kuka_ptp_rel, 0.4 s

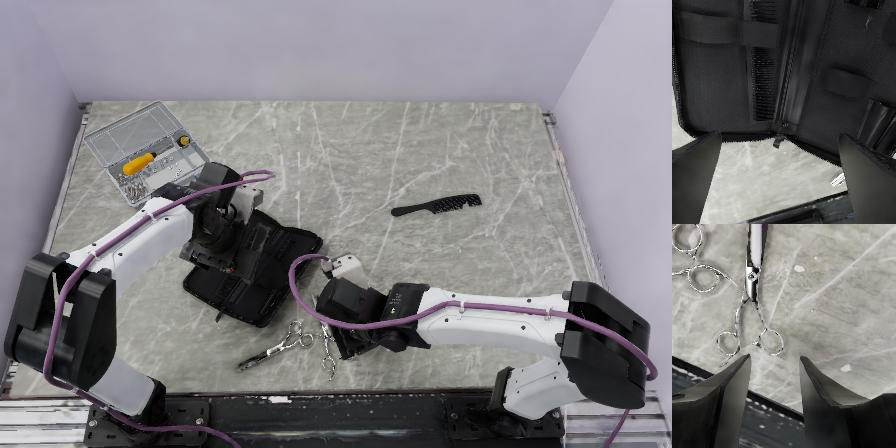R joints 68 83 48 -31 15 38, 132 -41 61, 38 25 -89, 45 -89 -6, 36. L joints -22 89 59 -45 5 -1, 260 182 77, 20 -18 -96, -37 -92 10, 88. Camera -167 25 960, 51 -4 -86, -2 -100 4

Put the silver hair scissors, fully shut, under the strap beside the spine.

R: PTP_REL {A1 1.84, A2 5.97, A3 -0.79, A4 5.17, A5 -0.57, A6 -0.16}
R: GRIP(35.8)
L: PTP_REL {A1 -2.38, A2 7.16, A3 -1.15, A4 5.50, A5 -1.93, A6 4.46}
